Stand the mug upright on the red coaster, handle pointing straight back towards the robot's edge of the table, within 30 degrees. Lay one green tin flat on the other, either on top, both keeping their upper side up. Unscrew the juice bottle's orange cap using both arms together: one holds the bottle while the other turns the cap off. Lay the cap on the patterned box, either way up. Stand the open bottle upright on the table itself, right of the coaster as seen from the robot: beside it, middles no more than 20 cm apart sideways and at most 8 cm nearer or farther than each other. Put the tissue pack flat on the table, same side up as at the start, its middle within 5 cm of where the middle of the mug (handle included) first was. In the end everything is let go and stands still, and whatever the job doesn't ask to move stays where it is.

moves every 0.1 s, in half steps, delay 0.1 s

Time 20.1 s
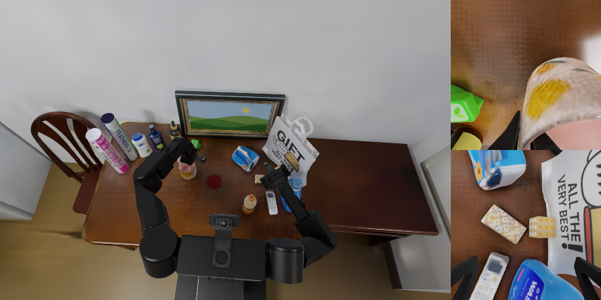C560 R568790377502585553582468547100e618768296 L456814407501600508472507404009e417738350

R462434540493494512500e502452576 L511516477498458498492e483542475
R458442540491492513500e504442576 L510518473496460500492e485536477
R468456540488490505500 L510516471498466504492
R472464542486494507500 L520512473498464498492
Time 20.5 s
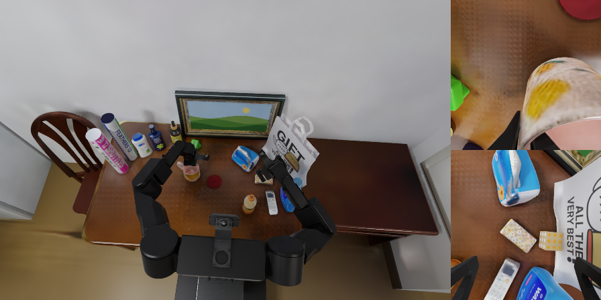C560 R560778384492587549581477554100e617762307 L458815405499600508500508400009e414745346

R465476548485494511500e488448569 L526510468498466498492
R459482554487492511500e488440571 L526510470498464498492
R485504559488496501500 L526508470500466498492
R491524557486498505500 L526508470500466498492e493516486
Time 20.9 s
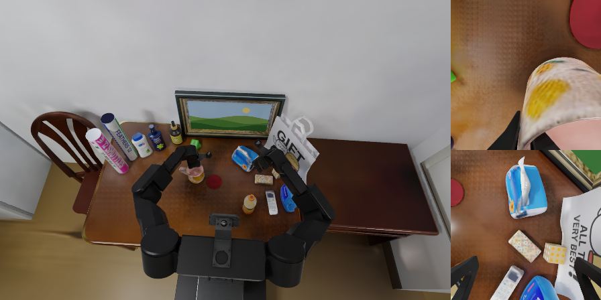C560 R554771394483590541578487561100e614753320 L461815402496600508532509406009e412752342

R487552551482494507500e486464539 L528506468498466498492e493508490
R497560550484494507500e492456537 L520504471498468504492
R519566547486498499500 L527504474500466498492
R518572541484500503500 L532506470500466496492
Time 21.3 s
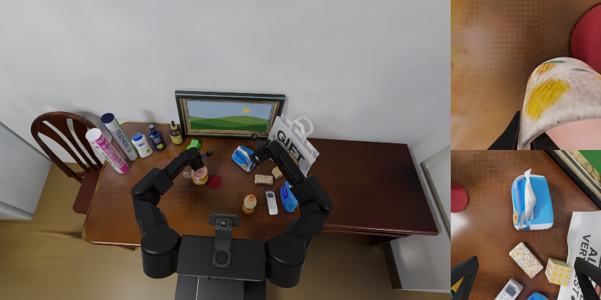C560 R551780404475591532573496568100e610748327 L463815399495600507559509420009e411755340

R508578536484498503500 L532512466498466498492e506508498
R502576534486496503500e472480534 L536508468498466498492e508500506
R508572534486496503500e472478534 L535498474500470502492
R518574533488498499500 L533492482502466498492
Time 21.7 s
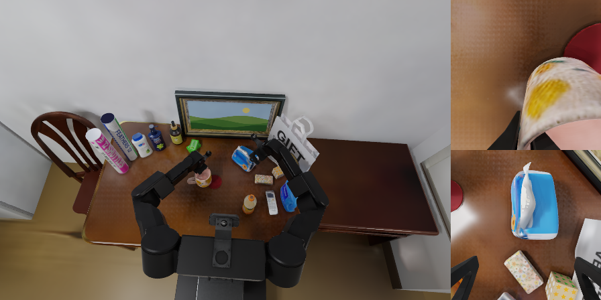C560 R550792408470592524568503573100e606747331 L465817394493600504578508438009e412757339

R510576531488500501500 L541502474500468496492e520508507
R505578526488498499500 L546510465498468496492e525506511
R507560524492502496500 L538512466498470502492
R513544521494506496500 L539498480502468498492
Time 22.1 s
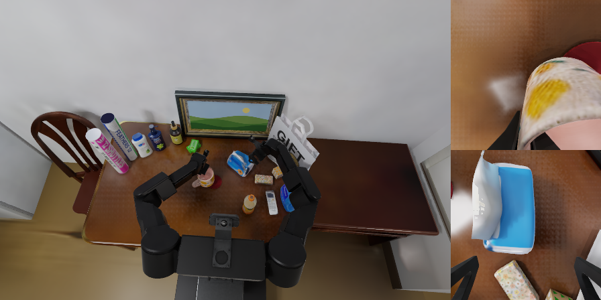C560 R548805413466593516564510577100e598746337 L468816391491600503593509463009e414757339

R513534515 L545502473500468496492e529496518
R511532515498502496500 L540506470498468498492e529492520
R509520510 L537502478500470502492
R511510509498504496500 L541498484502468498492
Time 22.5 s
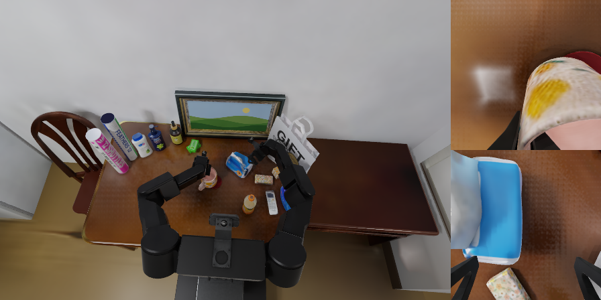C560 R548811415466593514563511577100e593746340 L472817386491600500599509492009e418757342

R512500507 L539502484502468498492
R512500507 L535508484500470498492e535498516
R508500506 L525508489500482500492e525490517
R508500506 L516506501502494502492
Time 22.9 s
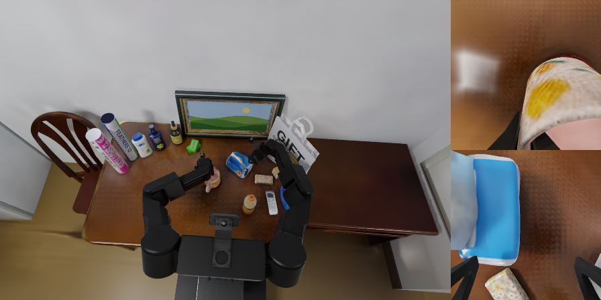C560 R549812416467593513563512577100e592746341 L476818383493600499598507516009e423758343

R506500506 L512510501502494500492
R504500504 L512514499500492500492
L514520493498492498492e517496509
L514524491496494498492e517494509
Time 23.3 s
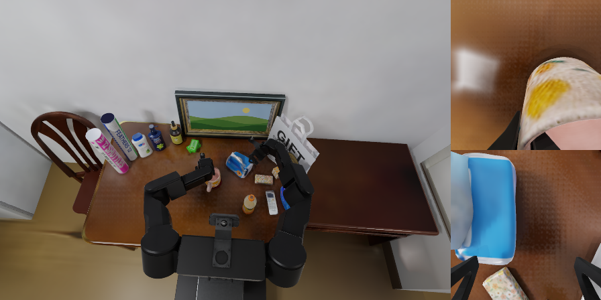C560 R550812416468594514564511576100e592745341 L478820384495600499597505524009e425757345

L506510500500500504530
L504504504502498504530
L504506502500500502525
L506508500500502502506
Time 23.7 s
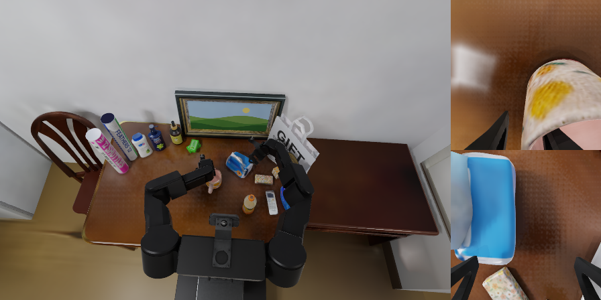C560 R550812416468594514564511576100e592745341 L478821383493600499597507524037e426757346

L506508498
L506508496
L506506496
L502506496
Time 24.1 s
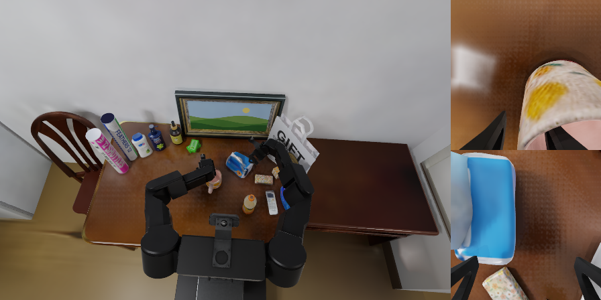C560 R550812416468594514564511576100e592745341 L478821384493600499597507524037e426757346

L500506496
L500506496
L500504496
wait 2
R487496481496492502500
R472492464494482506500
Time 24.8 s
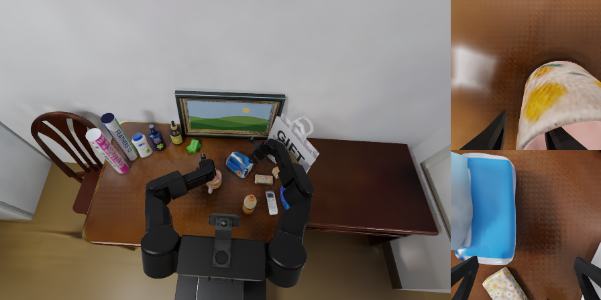C560 R549811415467594512564512576100e592745341 L478821384493600499597507524037e426757346

R468490458494480506500
R476492459494484504500
R490500461494488504500
R500506474494494502500
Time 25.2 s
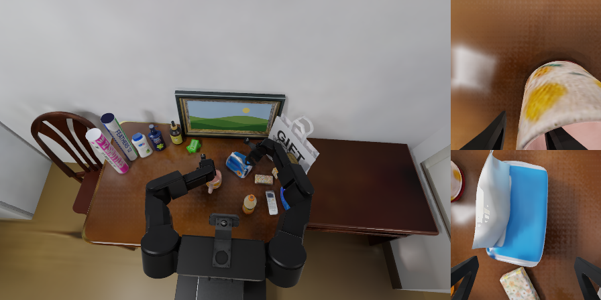C560 R542808410463593506554516583100e592745341 L478821384493600499597507524037e426757346

R501510478496496500500
R497510478496496502500
R493510474496494502500
R501510480
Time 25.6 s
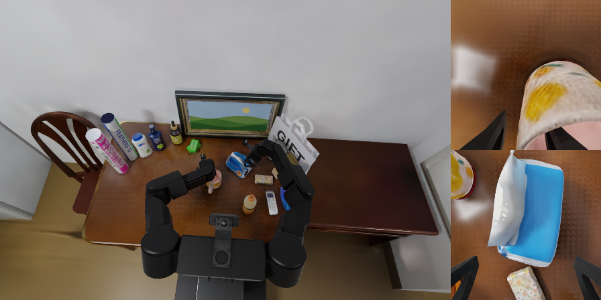C560 R540808407462592503551519584100e593746340 L478821384493600499597507524037e426757346

R503514488
R506520494498498502500
R508526496
R512528497
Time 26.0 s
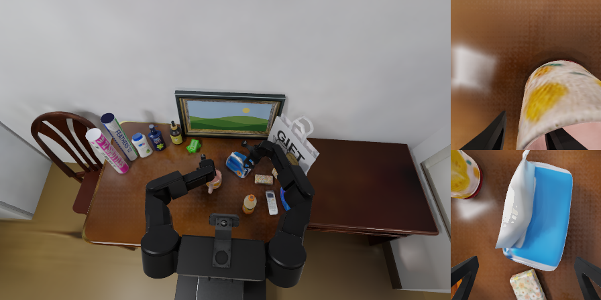C560 R539808406460592502548520585100e593747340 L478821384493600499597507524037e426757346

R504520496
R500514494
R502510494
R504510494
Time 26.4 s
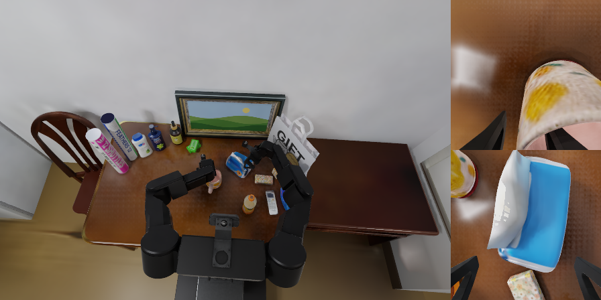C560 R540810407460592501549520585100e592747340 L478821384493600499597507524037e426757346

R504510494
R504510494
R504508494
R502508494
R502506496
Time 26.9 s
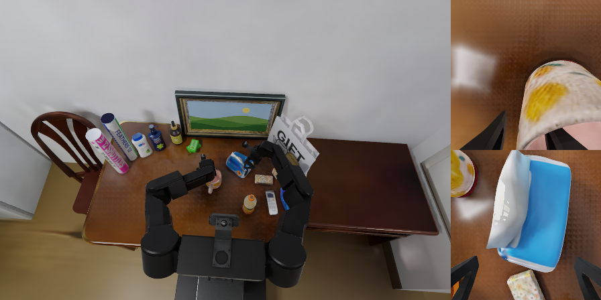C560 R540811406460592501549520585100e592747340 L478821384493600499597507524037e426757346

R502504498
hold
hold
R494518500498498500500 L502476502
R488536501 L504450502
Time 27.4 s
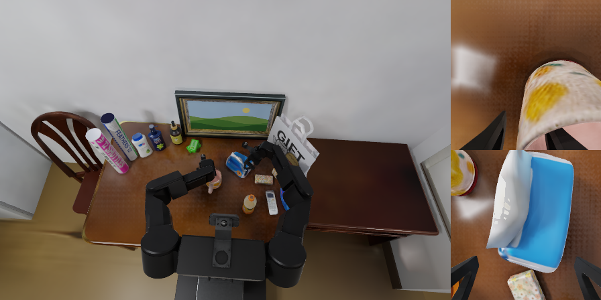C560 R540812406460592501548520585100e591748341 L478821383493600497597508525037e426755347

R482538503498498498500 L510428507
R482528501 L509414522508502498500
R490524503 L501436520508512498500e484432527
R492522504 L499462510508522498500e479444519
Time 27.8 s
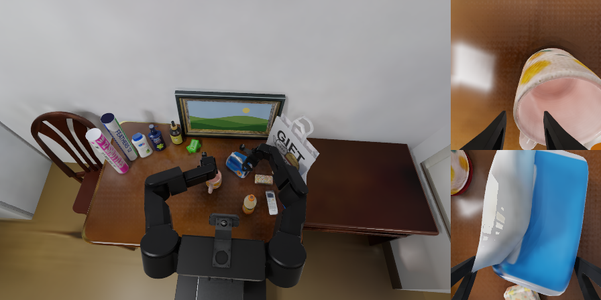C560 R537819406461592500547520586100e586748342 L481811382495600497597506522037e426749350

R488530503 L493466512512530499500
R480538503 L497466510510536495500
R482534501 L496468508510536495500
R488524503 L497466512512536495500
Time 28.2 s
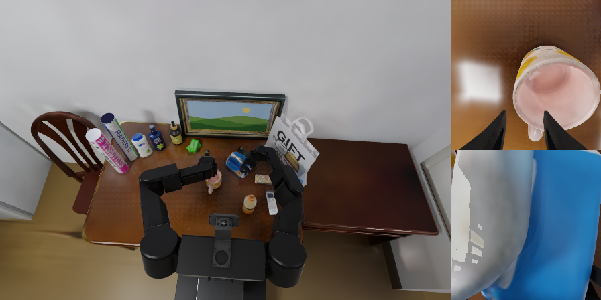C560 R535825406461592500547520586100e582749344 L481808383496600503600504501037e422743351

R496510504 L497466516512538493500e468452504
R500504504 L497466516510536493500e468450504
R498498504 L489464523512536497500
R496496506 L493472520510536493500
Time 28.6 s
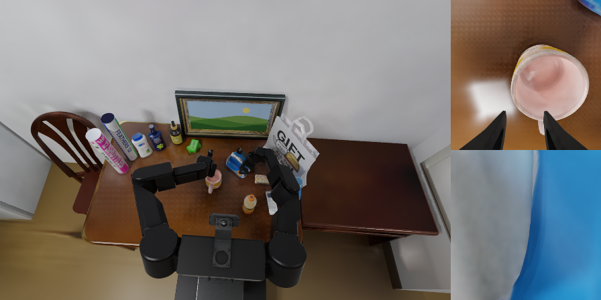C560 R534828406461592499548521585100e578749345 L481804384502600509597500474037e416737350

R494494506502498500460 L491476523508534494523
R494494504502498500460 L488478527508534494523
R496494504502498502460 L488482531508534494523
R498492506502498502460 L482488535508530494512
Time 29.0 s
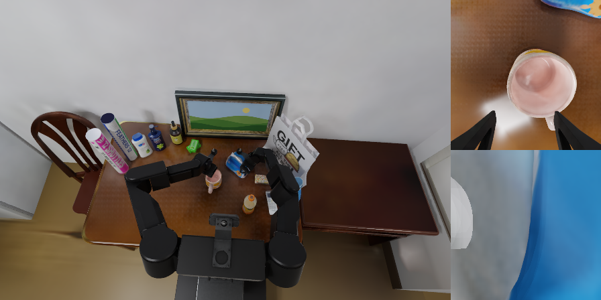C560 R534828406461592499547521586080e578749345 L483802386513599511583496444063e410734348

R500494506500500500460 L478496535508530494507
R500492506500500500460 L478498533506530494500
R496494504 L478502531504528494500
R498498502 L480504531506528494500
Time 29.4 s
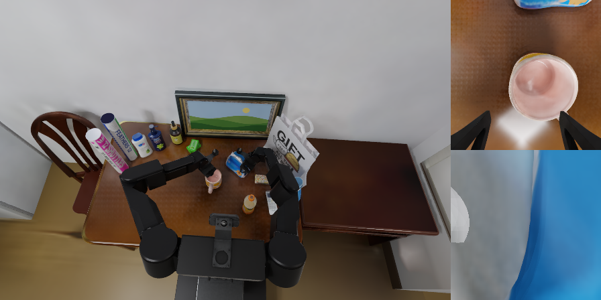C560 R534828406461592499547521586080e577749345 L482803388521597509567492426069e407732347

L480498527504514498500
L479492523
R500488500 L489486519
R498476500 L493486514
